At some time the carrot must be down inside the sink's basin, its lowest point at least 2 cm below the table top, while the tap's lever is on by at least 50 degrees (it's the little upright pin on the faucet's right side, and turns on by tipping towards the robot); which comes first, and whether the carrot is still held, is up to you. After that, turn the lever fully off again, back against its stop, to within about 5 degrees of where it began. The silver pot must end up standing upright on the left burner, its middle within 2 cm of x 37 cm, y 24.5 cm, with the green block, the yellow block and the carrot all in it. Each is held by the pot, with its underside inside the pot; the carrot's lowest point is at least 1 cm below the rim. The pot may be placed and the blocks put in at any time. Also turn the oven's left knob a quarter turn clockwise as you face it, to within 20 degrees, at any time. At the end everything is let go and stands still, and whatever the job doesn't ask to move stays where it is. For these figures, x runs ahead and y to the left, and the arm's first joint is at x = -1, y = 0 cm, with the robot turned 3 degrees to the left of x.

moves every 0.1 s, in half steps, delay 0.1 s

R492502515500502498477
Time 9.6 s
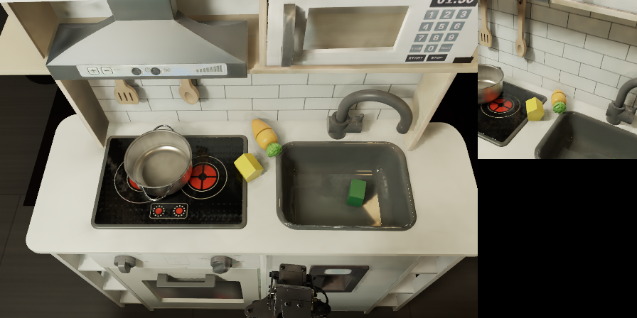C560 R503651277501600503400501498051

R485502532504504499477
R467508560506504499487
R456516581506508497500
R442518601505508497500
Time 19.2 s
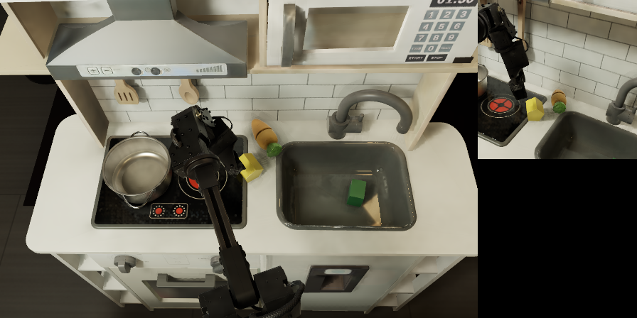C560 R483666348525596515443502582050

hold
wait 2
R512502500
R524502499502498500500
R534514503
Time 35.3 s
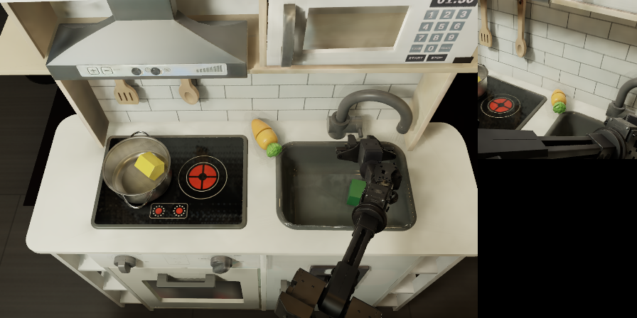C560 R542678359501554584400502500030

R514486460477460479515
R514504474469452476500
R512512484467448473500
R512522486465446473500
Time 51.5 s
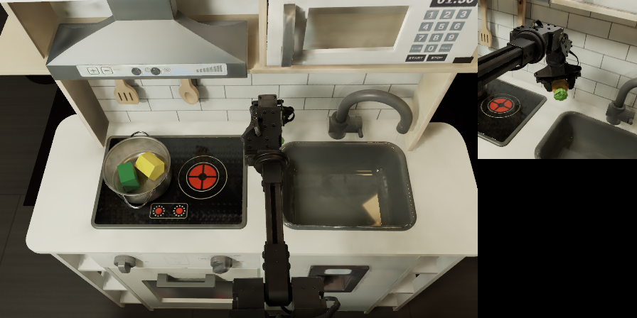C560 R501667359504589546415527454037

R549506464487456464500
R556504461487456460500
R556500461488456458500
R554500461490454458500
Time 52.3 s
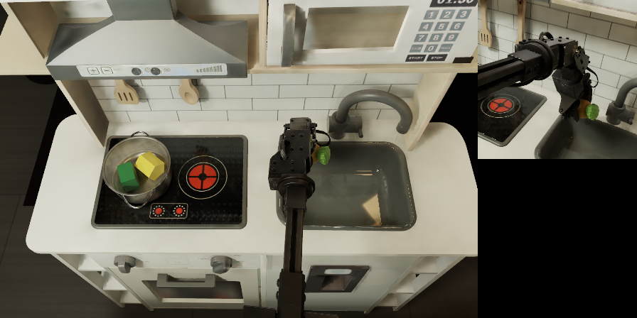C560 R522669346523588543489546412037

R555546469491460464500
R543572480491478479500
R529590492493492491500
R517576496494498499500
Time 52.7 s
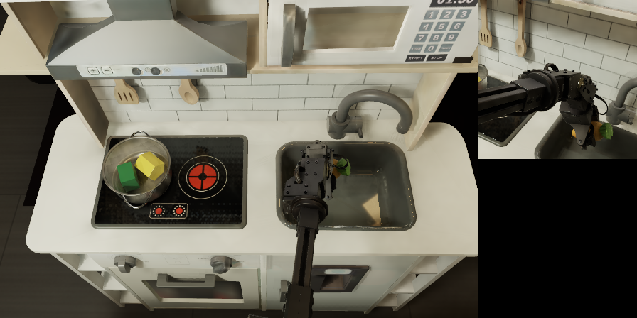C560 R532677342530583547518544412037

R513564496492502501500
R510536497494504499500
R506520497
R505514497
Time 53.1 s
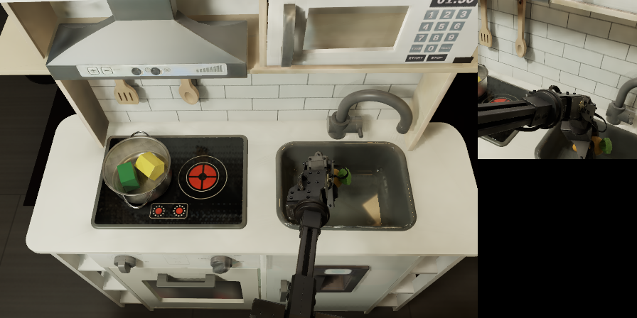C560 R533685342530584546520542411037

R503514496
R505512497
R503514496
R503510496
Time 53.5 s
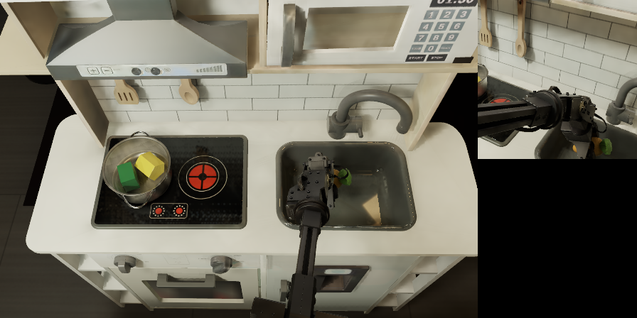C560 R533686342530584545520541411037

R502504498
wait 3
R490480503502498502500
R481458503502496502500
R474428500
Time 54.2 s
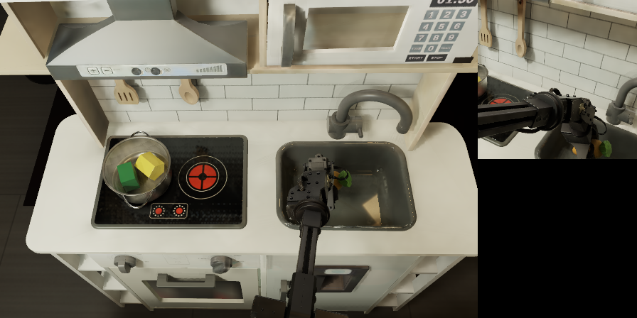C560 R534686341530585543519539410037

R472396500506496501500
R454392500508484497500
R436400499507474495500
R407430497503458490500
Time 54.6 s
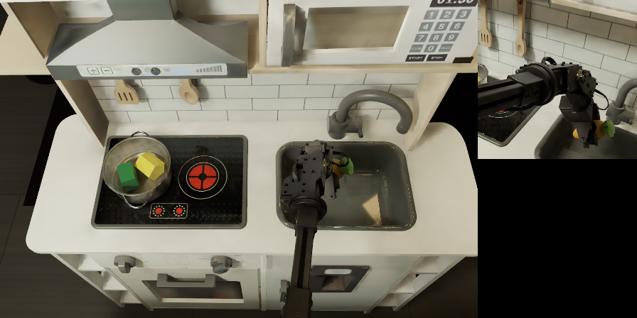C560 R531671340533584543526536410037

R387452496502444484500
R380468493499436482500
R380474491499434480500
R384470494501436478500
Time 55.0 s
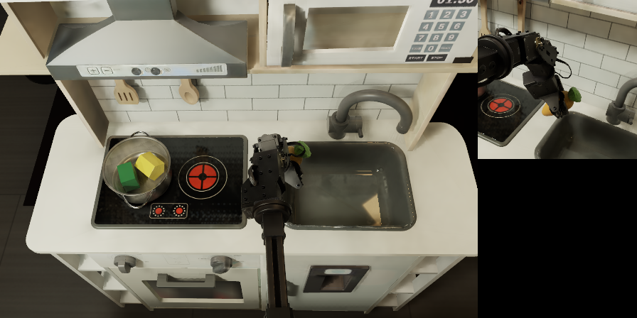C560 R512662342523581554560531427037

R382466494501434476500
R382472494499434478500
R383476496499436478500
R382480494497436479500
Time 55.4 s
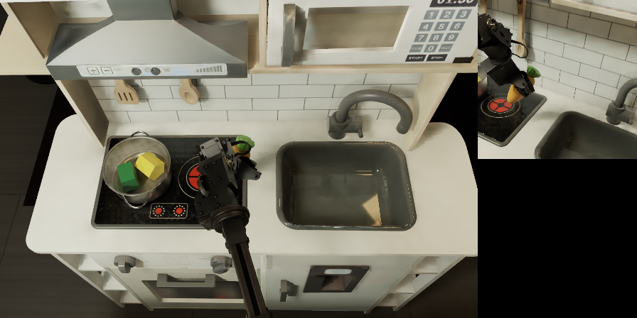C560 R491658343510579560590518461037

R380484491497436479500
R380484489497436479500
R380482489495434479500
R386488490494440483500
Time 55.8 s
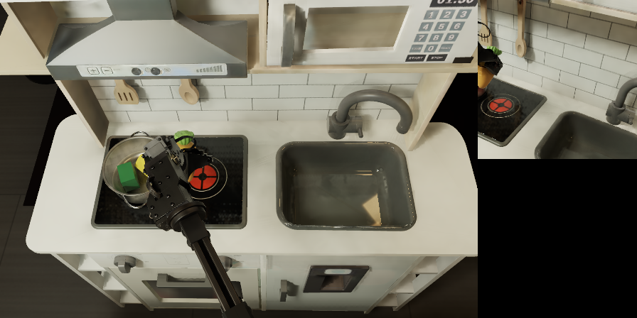C560 R470653344498579561600499504037

R394494489494446485500
R417520490493460491500
R436544495494474499500
R464554499496488501500
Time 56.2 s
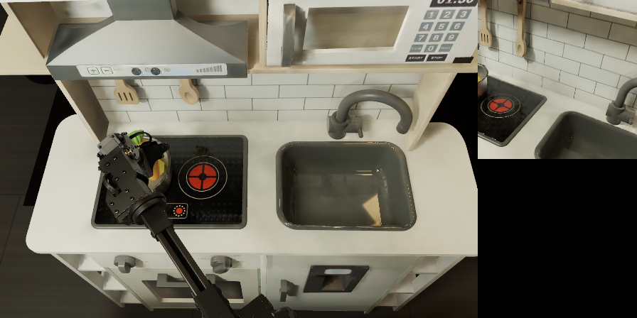C560 R453653345490581558593486535037

R480556499
R487548494
R489540492
R496532497498502502500
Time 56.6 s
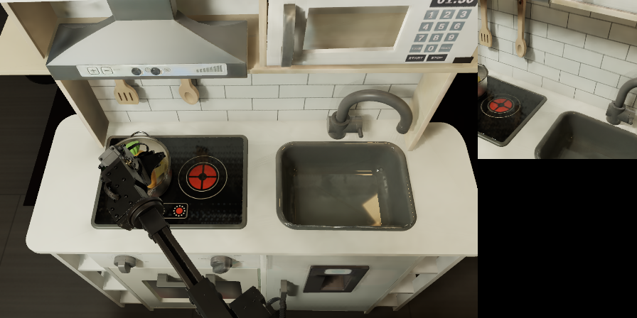C560 R450663346488581557591487539037

R502530500
R502518500
R500508498
R496500497
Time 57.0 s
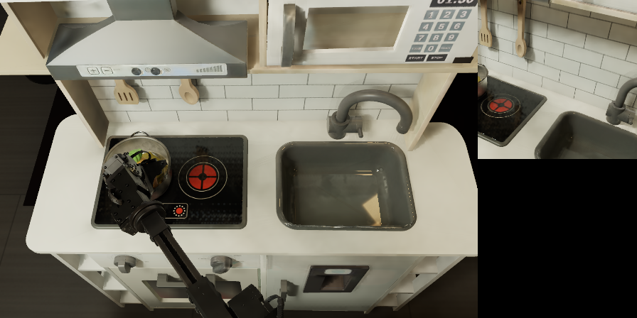C560 R450668346487582556591488539037

R496498499
R496500497
R494498497
R496498497
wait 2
R500500500500502502514
R500498500500500502510
R500498500500500500506
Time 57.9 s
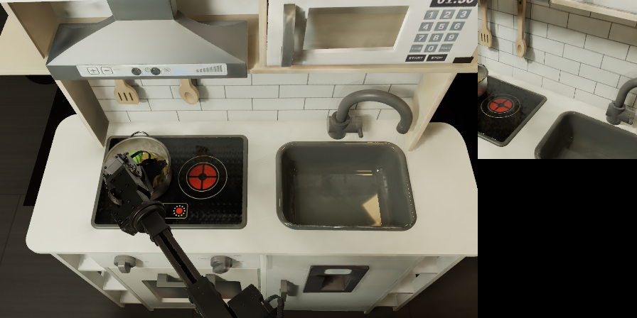C560 R450668346487582556591488539044

hold
hold
hold
R501478494
R503454490500498502500
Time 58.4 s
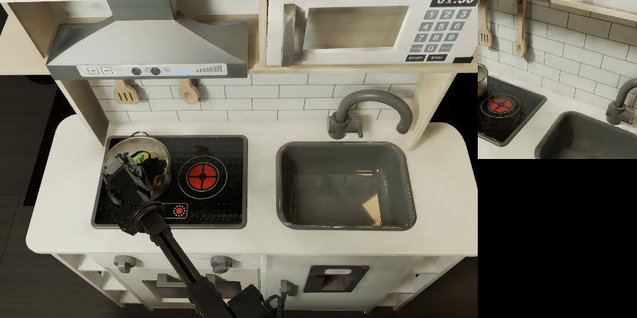C560 R450668346487582556592488539047

R510450485499506508500
R517444482500516516500
R534462472496532530500
R548478462493546539500
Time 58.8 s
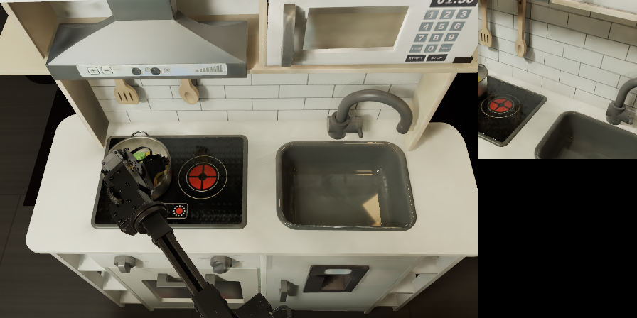C560 R453661343488582556594491533047

R564486458490554543500
R564482460492556545500
R565482465494556546500
R565486467496556546500
